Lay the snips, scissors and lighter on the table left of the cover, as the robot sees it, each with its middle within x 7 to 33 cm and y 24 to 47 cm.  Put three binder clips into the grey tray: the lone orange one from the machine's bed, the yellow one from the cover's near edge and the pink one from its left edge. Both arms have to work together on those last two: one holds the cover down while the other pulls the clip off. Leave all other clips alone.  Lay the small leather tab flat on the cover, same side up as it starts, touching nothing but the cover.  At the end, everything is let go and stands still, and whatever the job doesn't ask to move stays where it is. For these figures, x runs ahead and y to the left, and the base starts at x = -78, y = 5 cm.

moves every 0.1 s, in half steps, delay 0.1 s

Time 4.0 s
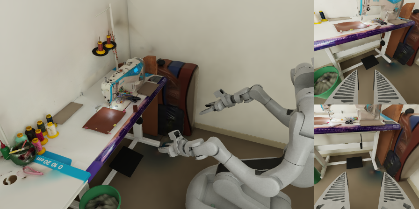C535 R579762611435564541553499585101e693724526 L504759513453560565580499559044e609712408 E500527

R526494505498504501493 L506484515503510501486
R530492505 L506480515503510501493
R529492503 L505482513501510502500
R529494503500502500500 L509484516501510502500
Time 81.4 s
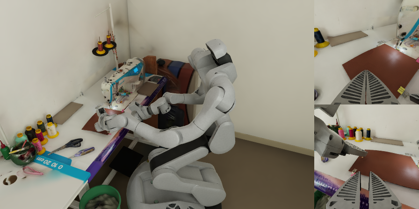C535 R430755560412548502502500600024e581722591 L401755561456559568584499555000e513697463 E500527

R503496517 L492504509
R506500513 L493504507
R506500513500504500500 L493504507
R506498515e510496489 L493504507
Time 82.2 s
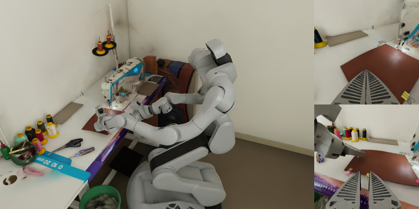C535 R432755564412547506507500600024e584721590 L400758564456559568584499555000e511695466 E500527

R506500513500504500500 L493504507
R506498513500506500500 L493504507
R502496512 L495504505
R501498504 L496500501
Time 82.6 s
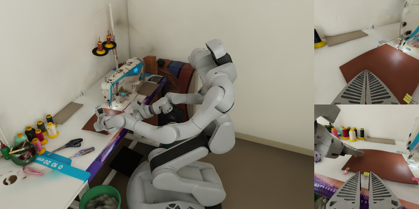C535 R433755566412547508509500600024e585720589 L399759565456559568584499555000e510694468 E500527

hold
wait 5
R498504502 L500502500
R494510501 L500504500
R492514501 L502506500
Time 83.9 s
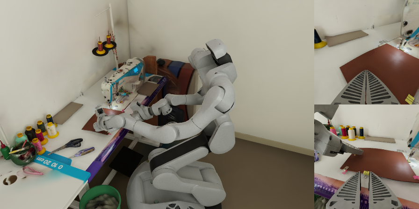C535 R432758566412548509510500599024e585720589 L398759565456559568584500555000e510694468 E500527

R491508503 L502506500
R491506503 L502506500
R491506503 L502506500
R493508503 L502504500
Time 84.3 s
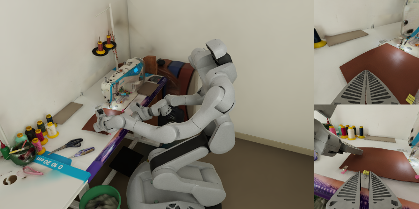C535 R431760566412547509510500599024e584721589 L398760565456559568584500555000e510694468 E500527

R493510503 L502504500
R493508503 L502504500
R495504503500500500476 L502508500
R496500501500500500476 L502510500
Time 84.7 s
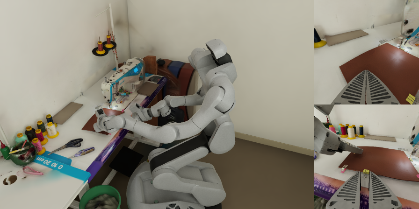C535 R431761566412548509510500599016e584721589 L398760565456559568584500555000e510694468 E500527

R496500501500500500494 L502510500
R496500501500500500494 L502510500
R498500502500500500494 L502510498
L504510499
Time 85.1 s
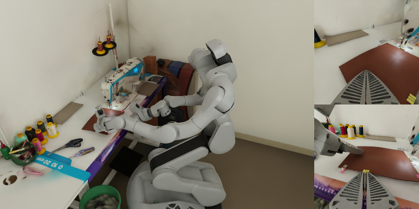C535 R430761566412548509510500599007e584721589 L398761566455558568584500555000e510694469 E500527

L505510497
L505508497
L504508499
L504510499
L505508497
L505508497
L505508497
L505508497
L505508497
L505508497
L505508497
R502500498 L505508497
R507500497 L505508497
R511500494 L505508497
R515500494 L505508497
R515500492 L505508497
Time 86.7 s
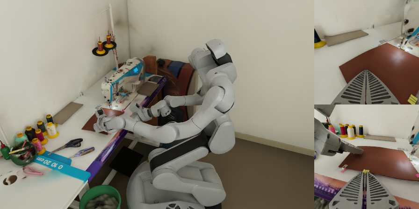C535 R431761566412548509510500599007e584721589 L398761566455558568584500555000e510694469 E500527

R515500494 L505508497
R514500498 L505508497
R514500498 L505508497
R512500498 L505508497
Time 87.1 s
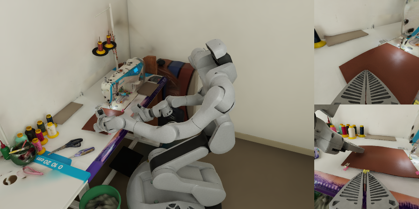C535 R433761565412548508510501599007e586720589 L398761566455558568584500555000e510694469 E500527

R508500501 L505508497
R506500503 L505508497
R504500503 L505508497
R504500503 L505508497
L505508497
L505508497
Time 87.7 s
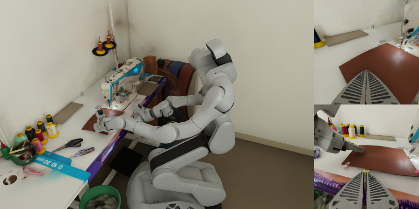C535 R434761565412548509510500599007e587719589 L398761566455558568584500555000e510694469 E500527

L505508497
L505508497
L505508497
L505508497
L505508497
L505508497
L505508497
L505496497
L503484496
L502474498
L498464502
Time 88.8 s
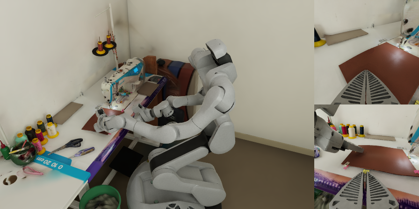C535 R435761565412548509510500599007e587719589 L399760566456559568584499555000e510694468 E500527

L496470501
L498478488
L500484476
L503488470502498502500
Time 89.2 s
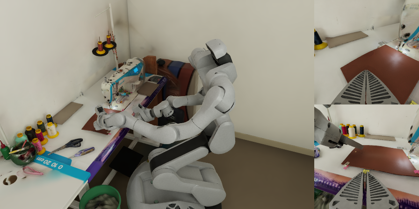C535 R435761565412548509510500599007e587719589 L399756564456559568584500555000e510694467 E500527

L505492470
L506494475500498500500
L506492475500496500500
L506488475
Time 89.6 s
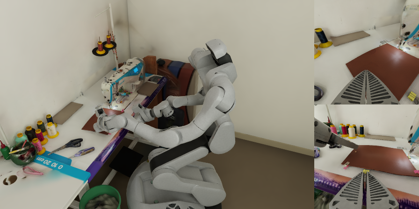C535 R435761565412548509510500599007e587719589 L400755559454559567583500556000e513697462 E500527

L505492470
L505492470502498500500
L504492474
L508492475502498500500
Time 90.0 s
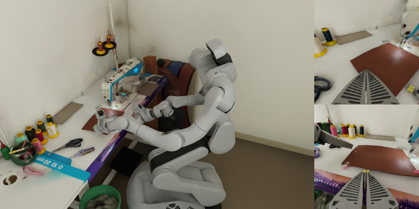C535 R435761565412548509510500599007e587719589 L400754553453559566582501558000e516698459 E500527

L506490473502496500500
L508490473
L506490473
L506490473502498500500
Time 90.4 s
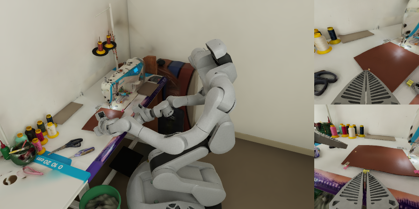C535 R435761565412548509510500599007e587719589 L402753547451558565580501559000e519700455 E500527

L506490473
L508492475502496500500
L505492483
L505492483
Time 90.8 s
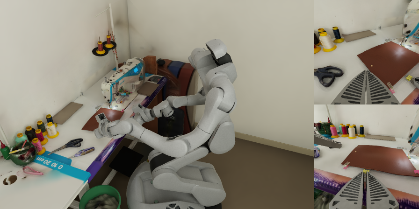C535 R435761565412548509510500599007e587719589 L403752542450558564579500561000e522701452 E500527

L504490476
L506490473502498500500
L506490473
L508492475502498500500
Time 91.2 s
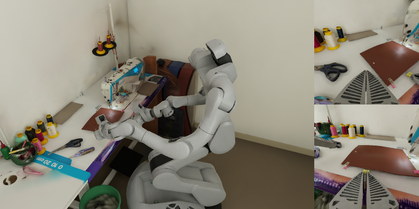C535 R435761565412548509510500599007e587719589 L404751537449558564578500562000e524702449 E500527

L506490473502496500500
L508490475
L505492483
L505492483
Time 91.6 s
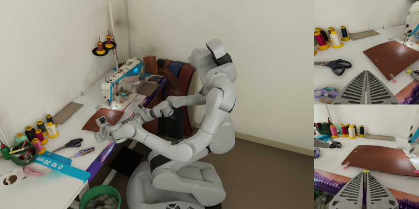C535 R435761565412548509510500599007e587719589 L405750531448558563577500564000e527703446 E500527

L505490479502498500500
L506488475
L508490475502498500500
L508490473502498500500
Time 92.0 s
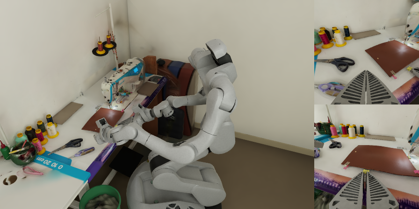C535 R435761565412548509510500599007e587719589 L406749526447557562576500565000e529703444 E500527

L508492473500498500500
L508492473500498500500
L505492485
L505492485502498500500
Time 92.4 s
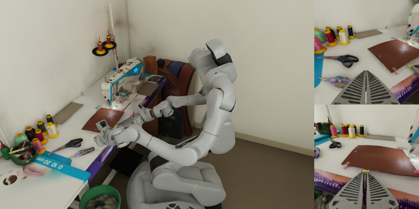C535 R435761565412548509510500599007e587719589 L407748521445557561575501567000e532703441 E500527

L505488479
L508490473502498500500
L508490473
L508492475502498500500
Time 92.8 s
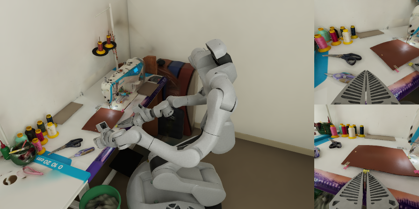C535 R435761565412548509510500599007e587719589 L408747516444557560573500568000e534703439 E500527

L506490475
L508490475502498500500
L507492485
L507492485
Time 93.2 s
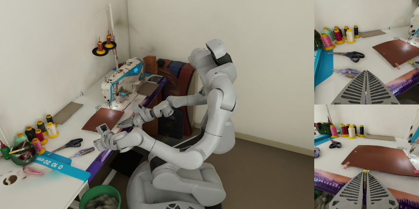C535 R435761565412548509510500599007e587719589 L409746510443557559572500569000e537703437 E500527

L507490479502498500500
L506488473
L508492477500498500500
L506490475
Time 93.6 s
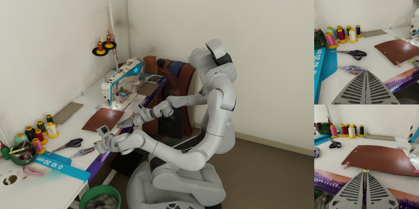C535 R435761565412548509510500599007e587719589 L410746505442557558571500570000e540703435 E500527

L506490475502498500500
L506490477
L506490487502498502500
L504490486
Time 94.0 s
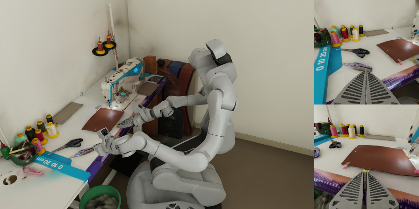C535 R435761565412548509510500599007e587719589 L411745500441557557570500572000e542703433 E500527

L505492485
L503490484
L504488488502500500500
L504488490
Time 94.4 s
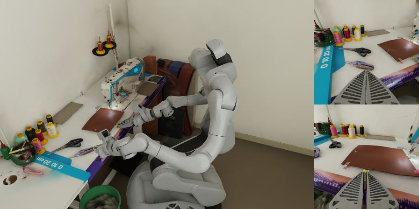C535 R435761565412548509510500599007e587719589 L412744496440556557569500572000e544703431 E500527

L504492490502498500500
L504492490
L503492492
L501492492
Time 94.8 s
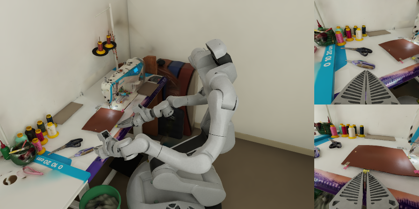C535 R435761565412548509510500599007e587719589 L412744494439556556568500573000e545702431 E500527

L503492494
L503492494
L501492494
L501490494502500502500
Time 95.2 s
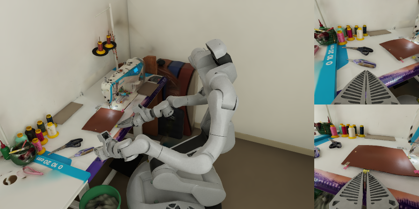C535 R435761565412548509510500599007e587719589 L413744492440557556568500573000e546702430 E500527

L501490492
L503492494
L501490494
L501490494500500502500
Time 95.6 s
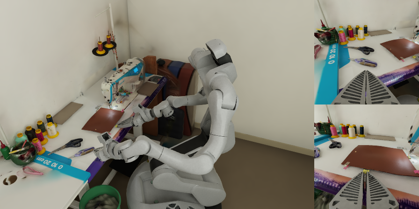C535 R435761565412548509510500599007e587719589 L413743490439556556567500574000e547702429 E500527

L501490496
L500492500
L498494500
L498494500
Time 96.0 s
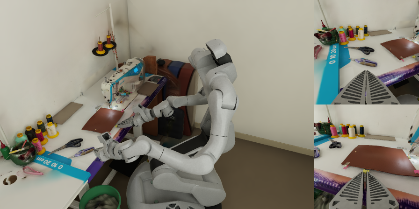C535 R435761565412548509510500599007e587719589 L413743489439556556567500574000e547702429 E500527

L498494500
L498494500
L500496502
L500496502
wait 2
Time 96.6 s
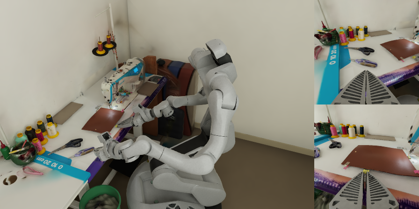C535 R435761565412548509510500599007e587719589 L413742489439556556567500574000e547702429 E500527

hold
R500478498
R502456498
R507458517
R512468536498498498494
R519488556499496494494
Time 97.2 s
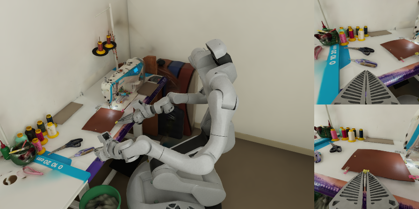C535 R435754568412547509510500599007e588719590 L413742489439556556567500574000e547702429 E500527

R525498561499496492494
R526504565501496492494
R526504563499496492494
R526506563499496492494e521488518
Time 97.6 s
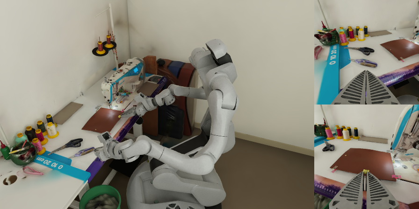C535 R439752581414551507508500600007e591717596 L413742489439556556567500574000e547702429 E500527

R526506563499496492494e520488515
R529506561499496492494
R526504563499496492494
R526506565499496492494
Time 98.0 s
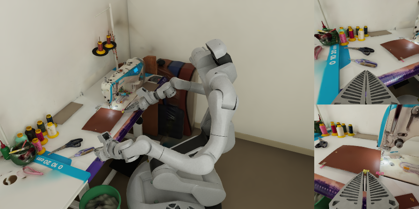C535 R443752595417555506506499600007e595715600 L413742489439556556567500574000e547702429 E500527

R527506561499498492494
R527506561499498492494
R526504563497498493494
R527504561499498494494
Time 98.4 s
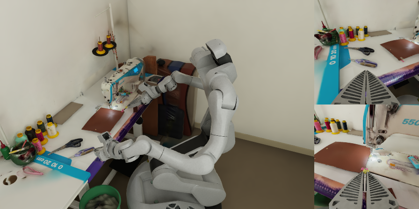C535 R448752609419559505505499600006e597713605 L413742489439556556567500574000e547702429 E500527

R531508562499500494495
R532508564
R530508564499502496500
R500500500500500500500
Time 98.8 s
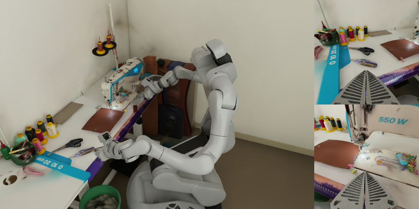C535 R453752623421561505505499600000e600710610 L413742489439556556567500574000e547702429 E500527

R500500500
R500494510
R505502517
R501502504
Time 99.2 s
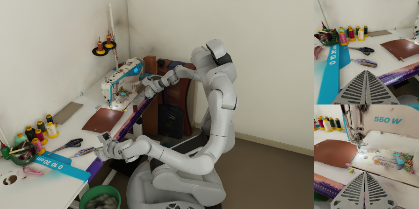C535 R453752624420560504505499600000e601708611 L413742489439556556567500574000e547702429 E500527

R501502504
R498504500500494498514
R495506495500486498506
R488508486500474500507
R485508481498466500500
